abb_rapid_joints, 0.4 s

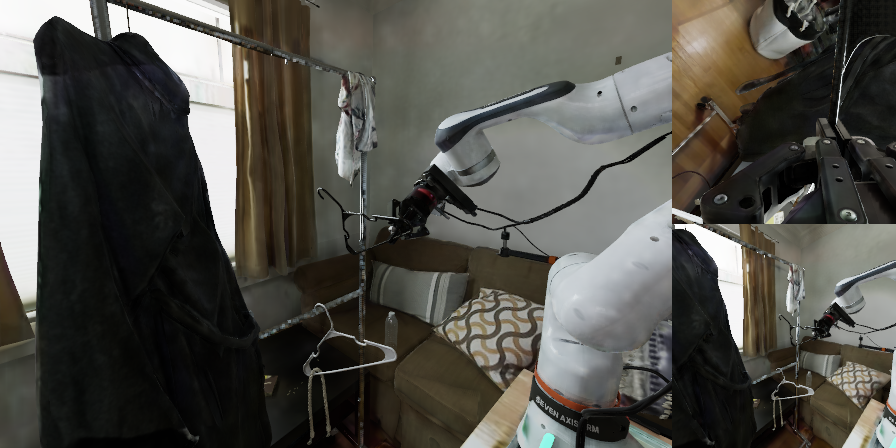R joints 18 -40 -26 -148 37 105 15, 344 118 708, 0 78 -62, 49 54 68, 6. Camera -88 610 867, 79 -59 -18, -60 -80 -1
MoveAbsJ [17.6,-40.0,-25.8,-148.5,36.6,105.3,15.1], vmax, fine, tool0;
g_MoveTo 6.3;

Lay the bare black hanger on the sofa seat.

MoveAbsJ [18.7,-14.4,-37.6,-138.8,25.7,93.8,4.9], vmax, fine, tool0;
g_MoveTo 0.0;
